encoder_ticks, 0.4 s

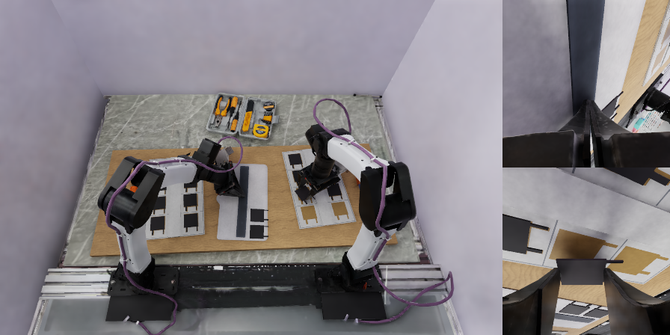R joints 15 103 70 -61 0 75, 278 -200 56, -4 -2 -100, -87 -50 5, 43. L joints -28 109 58 -9 36 -43, 280 17 33, 8 -71 -70, 4 -70 71, 0. Camera -164 10 964, 50 -2 -86, -1 -100 2
2215,3214,2849,1354,2053,2897,43,1726,3288,2706,1945,2453,1563,0

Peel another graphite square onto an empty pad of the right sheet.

2192,3184,2815,1382,2051,3037,33,1726,3296,2706,1932,2441,1558,0
